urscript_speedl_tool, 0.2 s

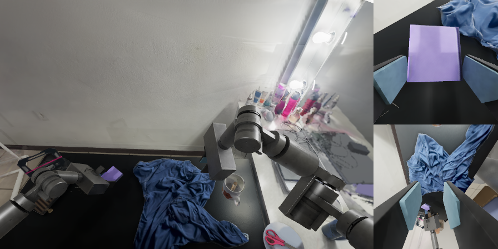R 71 546 330, -26 96 12, 7 14 -99, 30. L -353 750 379, 29 86 41, 81 0 -58, 72. Base. Camera 821, 1 72 69, 100 -1 0

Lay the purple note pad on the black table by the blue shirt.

speedl(in_tool([0.000, 0.000, 0.000, 0.00, 0.00, 0.00]), a=5) # right
rq_move(163) # right
speedl(in_tool([0.002, -0.008, 0.027, 0.02, 0.05, 0.01]), a=5) # left
rq_move(156) # left
set_base([0.000, 0.000, 0.00])
